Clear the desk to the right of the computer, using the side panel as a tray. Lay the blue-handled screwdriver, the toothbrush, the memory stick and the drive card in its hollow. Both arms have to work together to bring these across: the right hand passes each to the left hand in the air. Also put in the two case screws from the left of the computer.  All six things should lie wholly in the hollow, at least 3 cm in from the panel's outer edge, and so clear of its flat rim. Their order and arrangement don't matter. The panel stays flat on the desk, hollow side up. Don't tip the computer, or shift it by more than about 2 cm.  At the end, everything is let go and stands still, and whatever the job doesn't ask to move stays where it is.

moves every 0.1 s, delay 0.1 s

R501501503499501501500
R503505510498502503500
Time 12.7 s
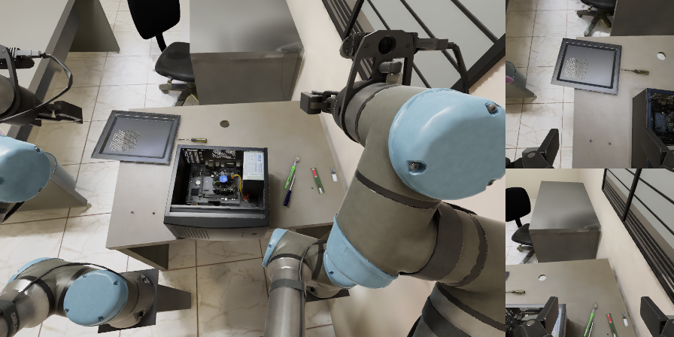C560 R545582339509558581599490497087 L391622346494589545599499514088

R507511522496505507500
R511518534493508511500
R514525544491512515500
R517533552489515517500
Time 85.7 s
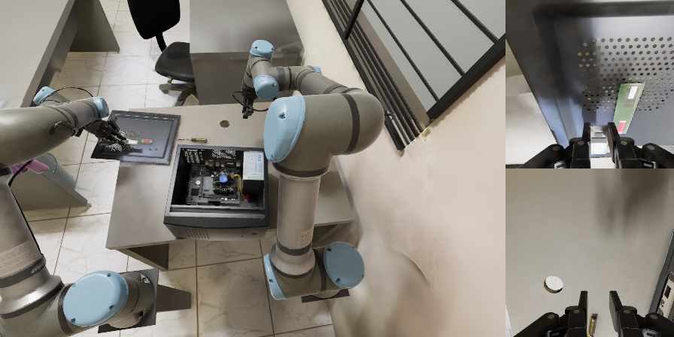C560 R501702432487599498514500401027 L365734411557582499503499600021

L499503498
L499503498
L500502499
hold
hold
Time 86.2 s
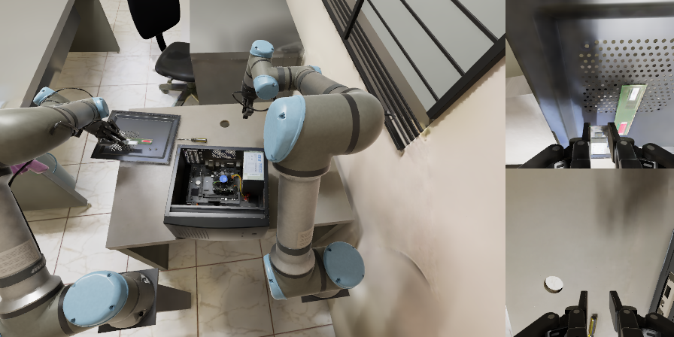C560 R501702432487599498514500401027 L365735410557582498503500600021

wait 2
R502501500
R507505499501497500500
R515509497502494500500
R524513495502491499500
R531514494503488498500
R536517491503485498500
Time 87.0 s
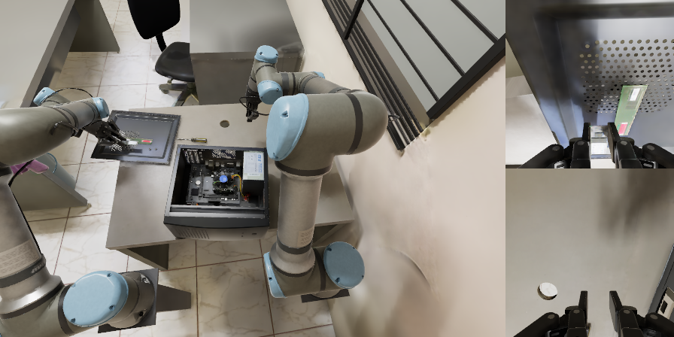C560 R509707430488599498524501403027 L365735410557582498503500600021

R540520488504483498500
R544522485503482498500
R547523481503480497500
R548523478503479497500
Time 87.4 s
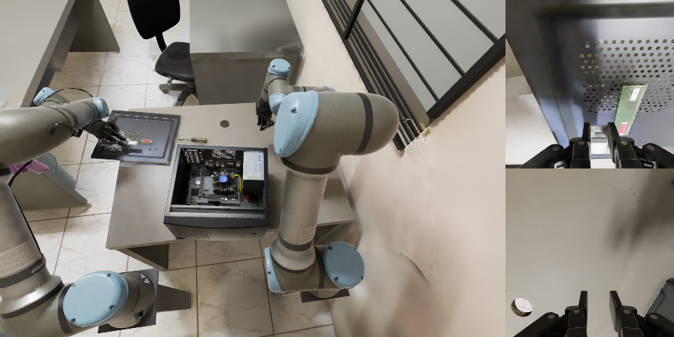C560 R524716425491600499546503411027 L365735410557582498503500600021

R547524474503478497500
R546523472503478497500
R545522469502478497500
R542520468502478497500
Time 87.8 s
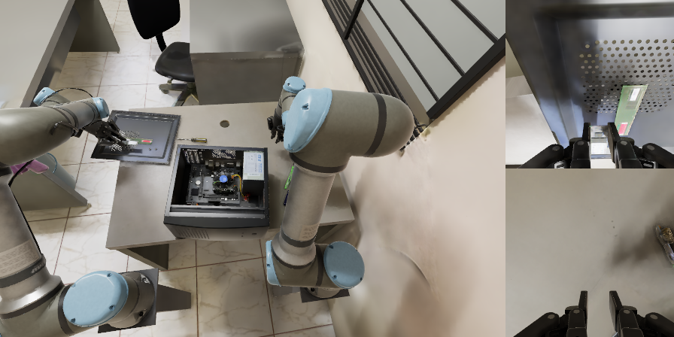C560 R542725414495600500569503428027 L365735410557582498503500600021

R539519467502479498500
R534517467501480498500
R530514468501482498500
R525512471500483498500
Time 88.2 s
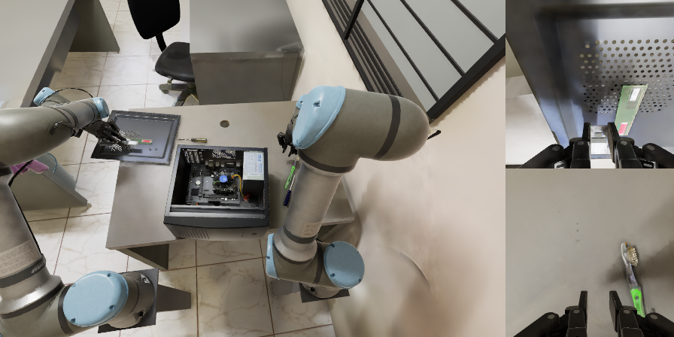C560 R553732403497600500584502446027 L365735410557582498503500600021

R521509474501486498500
R517507479500488498500
R512504484501492499500
R508502492500495500500
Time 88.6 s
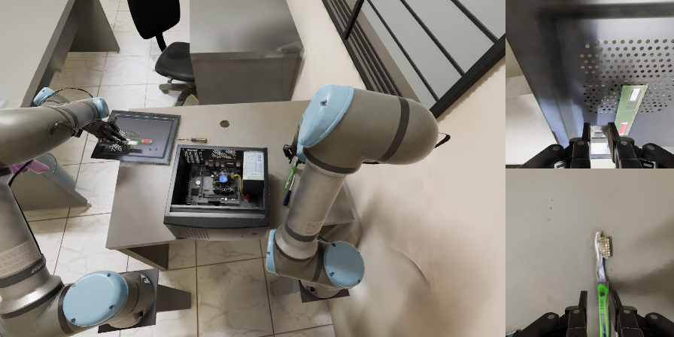C560 R561736393500600499592500462027 L365735410557582498503500600021

R504500497
hold
R500499501
R500499502
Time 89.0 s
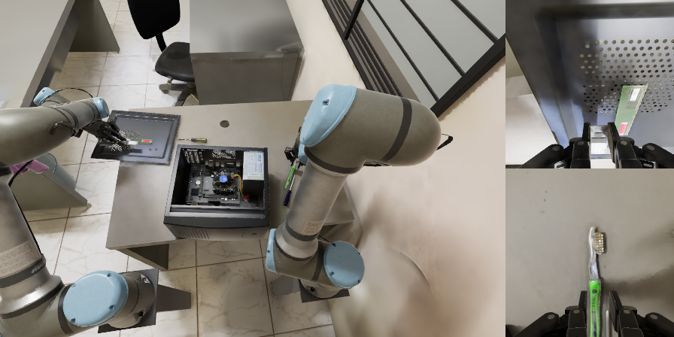C560 R562737392500600499594500465027 L365735410557582498503500600021

R500499502
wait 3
R499505500
R498511499
R498511498
R498512498
R498513499500499500500
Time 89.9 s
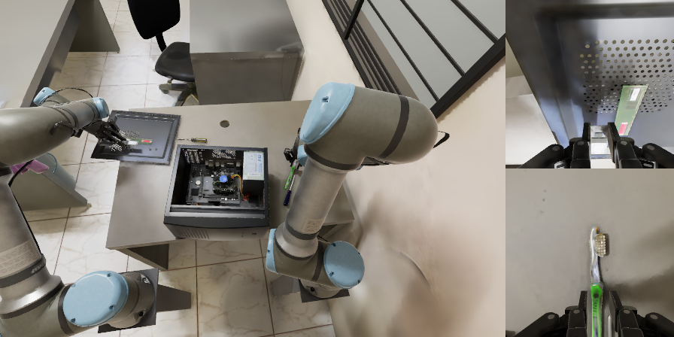C560 R562739392500600500594500465027 L365735410557582498503500600021

R498512498
R499508498 L500505500
R499507498 L500511500
R499508499 L500515500
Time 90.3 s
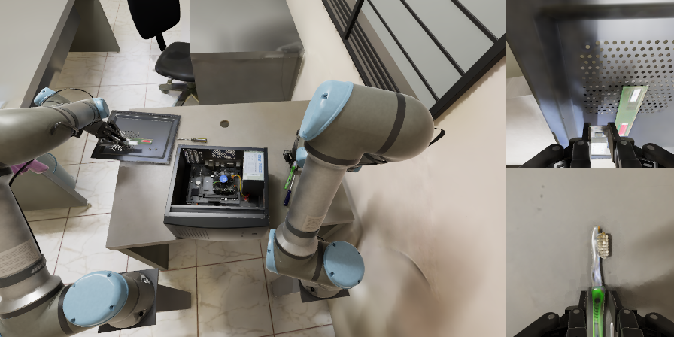C560 R562743392500600500594500465027 L365736410557582498503500600021

R499507499 L500514500
R500504499 L500509500
R500503499500500500473 L499507500
R500502499500501500473 L499507500
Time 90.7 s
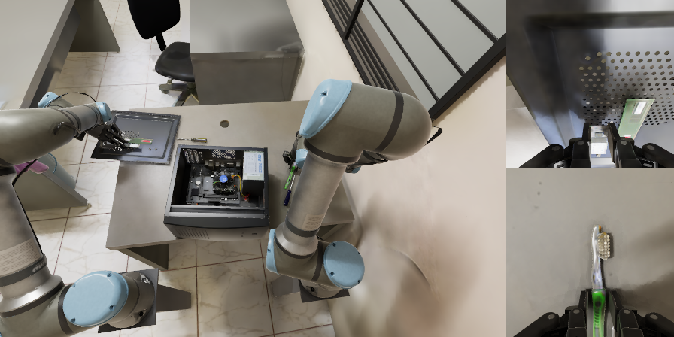C560 R561744392500600500594500465026 L365740410557582498503500600021

R500502499500501500473 L499507500500500500514
R500502498499500500485 L499504501501500500511
R500502498499500500485 L499501501501500500511
R500501498499500500485 L500500500500500500505
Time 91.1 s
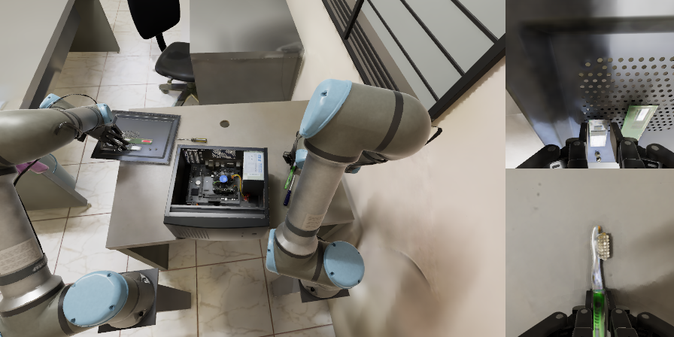C560 R562744392500600500594500465015 L365742410557582498503500600033

R500497498 L500495500
R500493498 L499490500
R500488499 L499485501
R500485500 L499482502
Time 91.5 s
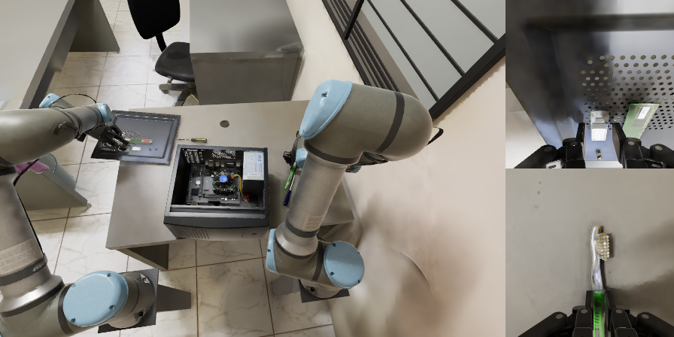C560 R561743392500600500594500465015 L365741410558582497503501600032

R500487501 L499485502
R500487501 L499485502
R500486501 L499484502
R500487501 L499485501
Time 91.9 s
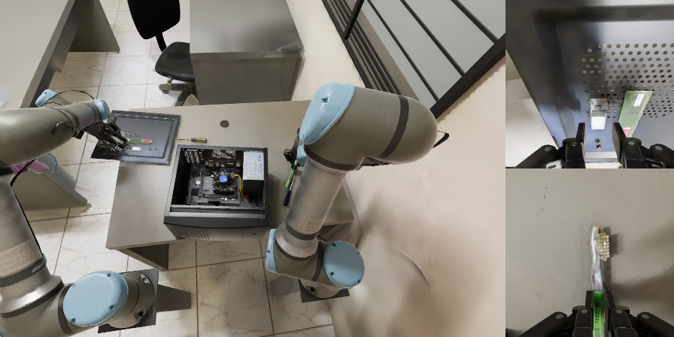C560 R561738392500600500594500465015 L365736410558582498503501600032

R500493500 L499491501
R500498500 L499496501
L499498501
L499498501
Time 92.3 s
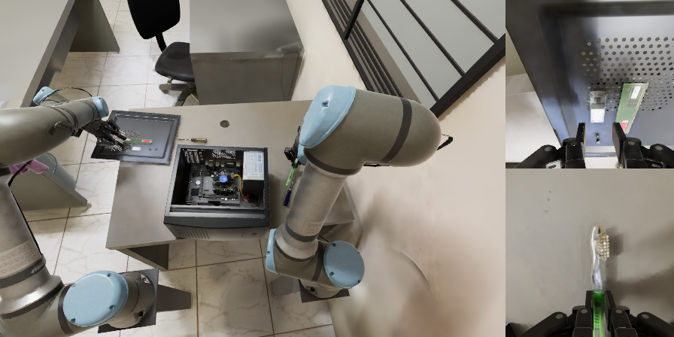C560 R561736392500600500594500465015 L365734410557582498503501600032

L499498501
L499498501
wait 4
L505499503
L518497511500499501500
L538494522500499503500
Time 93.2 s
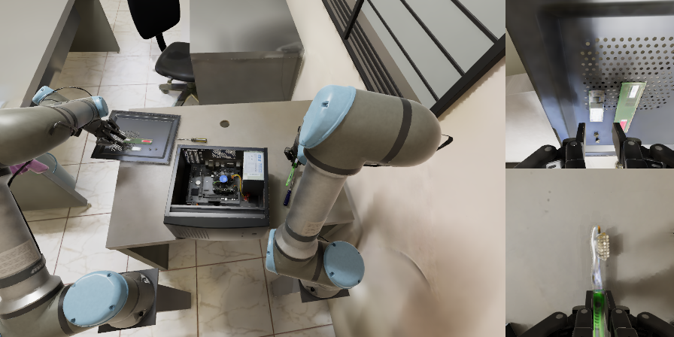C560 R561736392500600500594500465015 L366733411557582498503500600032

L560491531500498504500
L579489536499497504500
L596486537500496503500
L609482535500495503500
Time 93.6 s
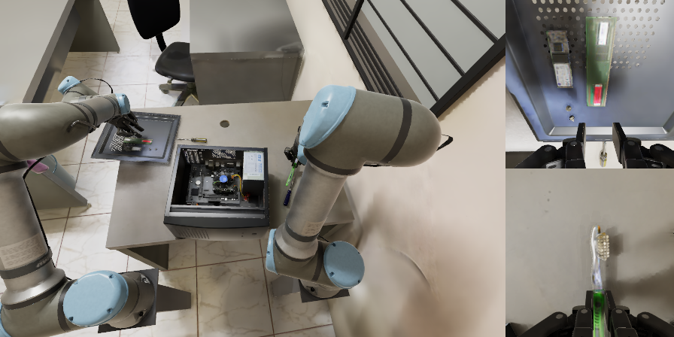C560 R561736392500600500594500465015 L388730423553585500500500600032

L620479530501495502500
L627476523500495501500
L629475513501495499500
L626474503500495497500
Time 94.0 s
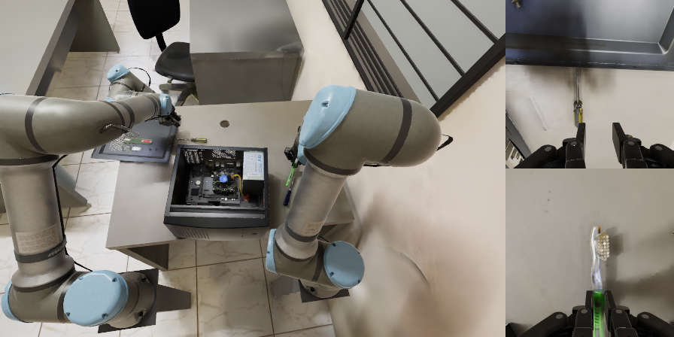C560 R561736392500600500594500465015 L432722434551586504493499600032

L619475495500495496500
L607476489499496496500
L589479485500497496500
L567484485500498497500
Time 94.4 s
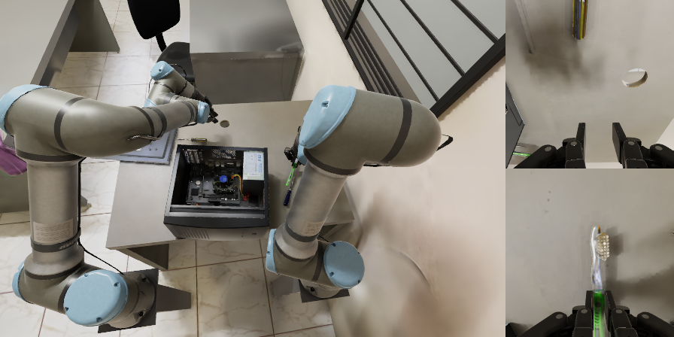C560 R561736392500600500594500465015 L478711433555583508487500599032

L541491489
L518497495
L505500498
hold
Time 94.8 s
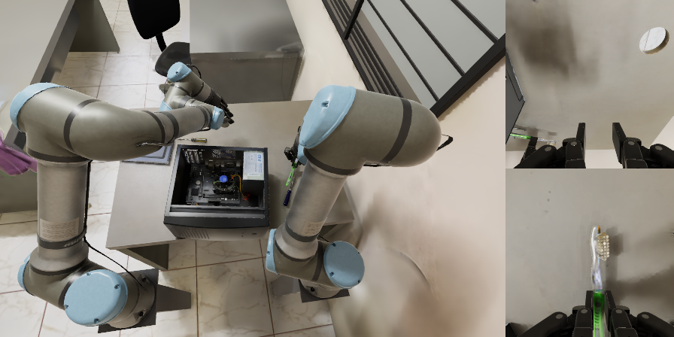C560 R561736392500600500594500465015 L488709431556582509486499599032

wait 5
R499499503500502500490
R496498512500506500490
R491497524500513500490
R486498534500518500490
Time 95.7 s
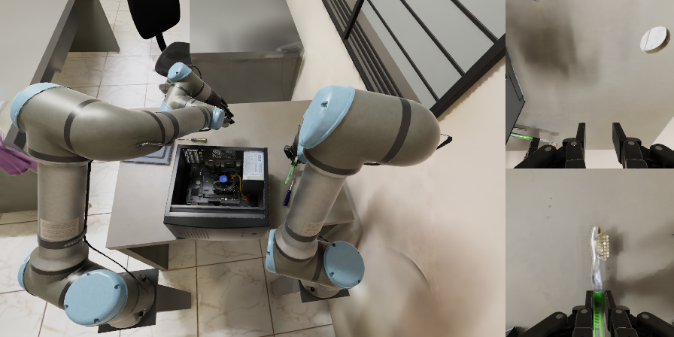C560 R561735395500600500592500460015 L488709430556582508486500599032

R481497540500522500490
R478497542500524500490
R476496541500524500490
R476497536500522500490
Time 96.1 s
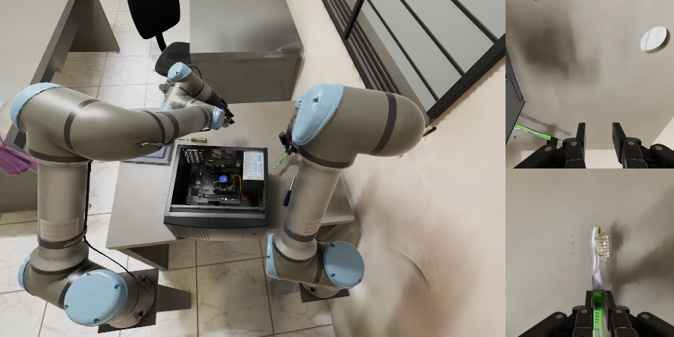C560 R552733411500600501574500433015 L488709430556582508486500599032

R480498528499517500490
R486500517499511500490
R494501507499505500490
R498502501
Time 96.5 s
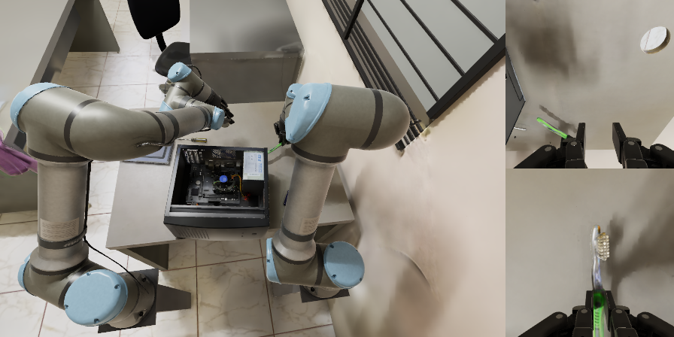C560 R547732419501600500562500422015 L488709430556582508486500599032

R501502499
R500502499
R500502499
R500502499
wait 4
R498499501
R490497506500503500490
R479493512500508500490
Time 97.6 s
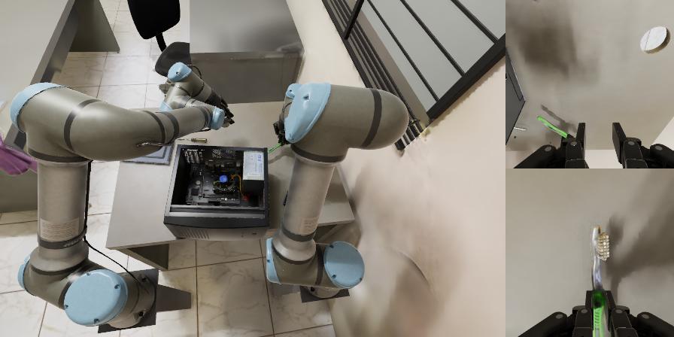C560 R546732419501600500562499421015 L488709430556582508486500599032

R468489517501512500490
R459485520501515500490
R451482521500517500490
R446480520500519500490
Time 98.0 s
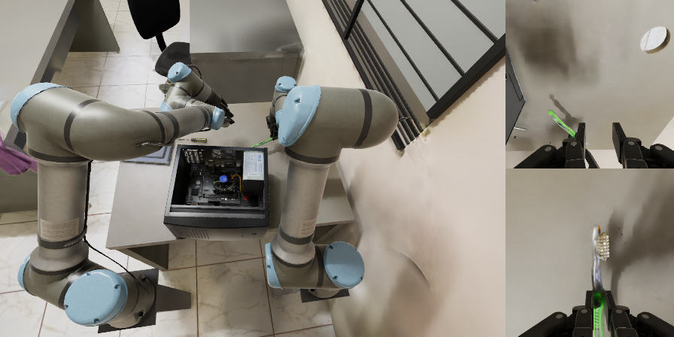C560 R532727426501600500546500411015 L488709430556582508486500599032

R444480517500519500490
R445480514500518500490
R447481511500516501490
R454483508500514501490
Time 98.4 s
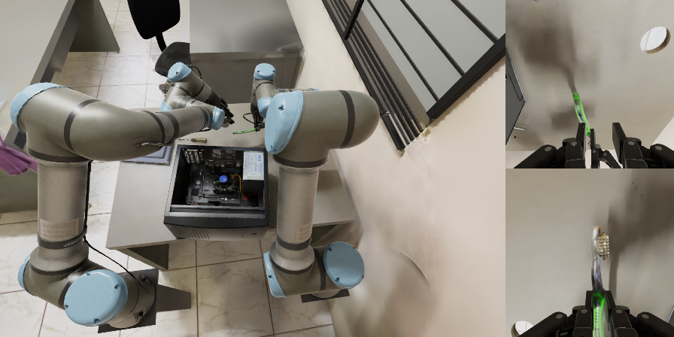C560 R511720431501600500524499403015 L488709430556582508486500599032

R463487505500511501490
R477492503500507500490
R489496501
R497499500
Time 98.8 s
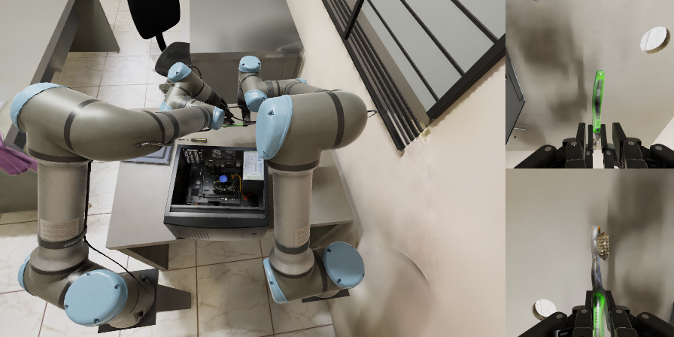C560 R502716432500600500514500401015 L488709430556582508486500599032

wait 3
R500493501
R500487501
R500482502
R500481502
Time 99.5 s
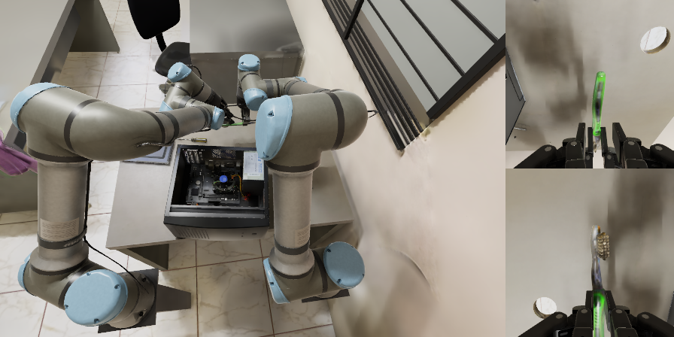C560 R501714432500600499514499401015 L488709430556582508486500599032

R500487502
R500487501
R500486501
R500487501
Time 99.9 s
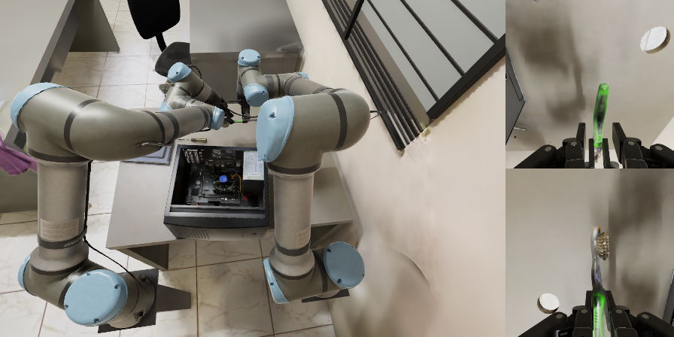C560 R501709432500600499514499401015 L488709430556582508486500599032

R500493501
R500497501
R500497501
R500498501
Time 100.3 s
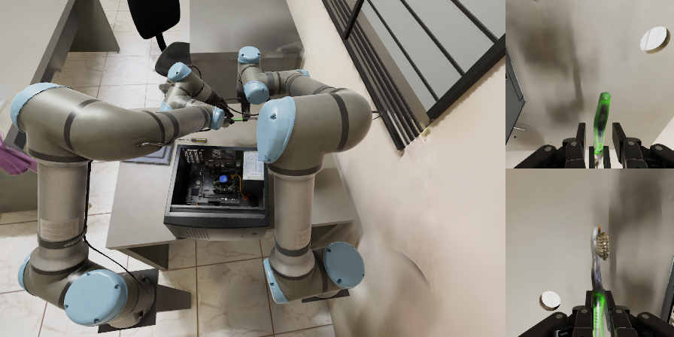C560 R501708433500600499514499401015 L488709430556582508486500599032

hold
hold
hold
L500500500500500500468
L500500500500500500468
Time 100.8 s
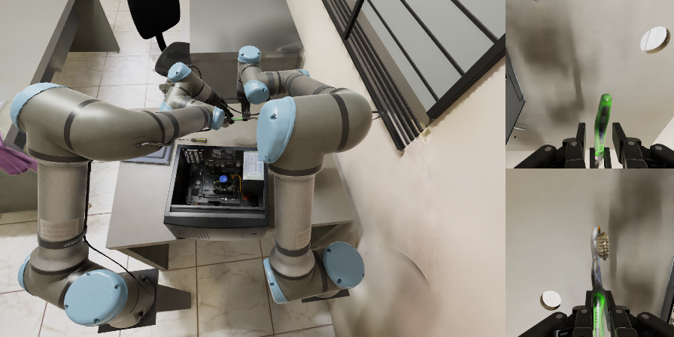C560 R501708433500600500514500401015 L488709430556582508486500599032

L500500500500500500469
L500500500500500499485
L500500500500500499487
L500500500500500499487
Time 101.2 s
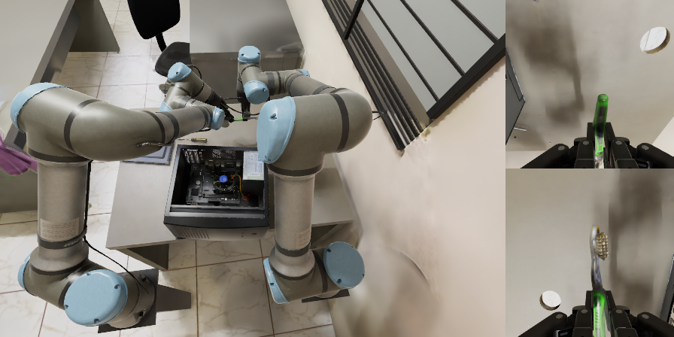C560 R501708433500600500514500401015 L488709430557582509486500599013

L500501500500500500487
hold
R500500500500500500514
R500499500500500500509
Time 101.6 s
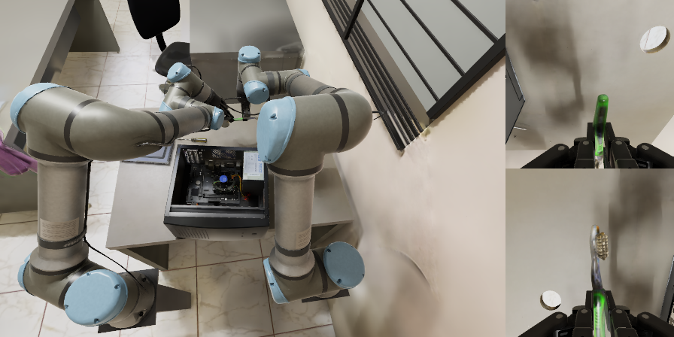C560 R501707433500600500514500401015 L488709430557582509486499599013

R500499500500500500509
hold
R500495499
R500489499
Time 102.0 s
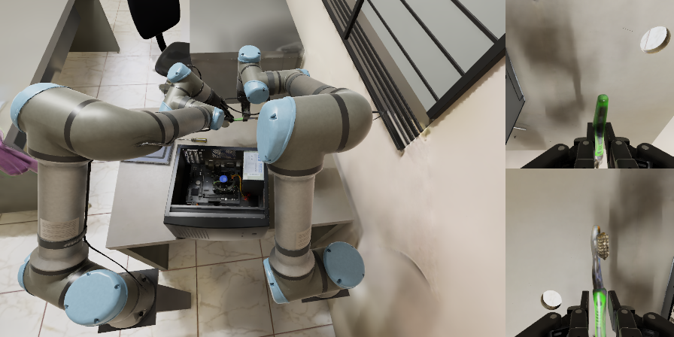C560 R501707433500600500514500401023 L488709430557582509486500599013

R500484500
R500483500
R500484500500500500494
R500485500500500500494
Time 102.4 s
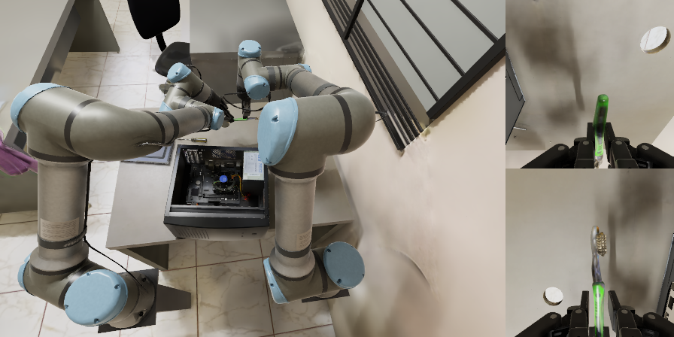C560 R501701433500600500514500401023 L488709430557582509486500599013

R500492500500500500494
R500497500
hold
hold
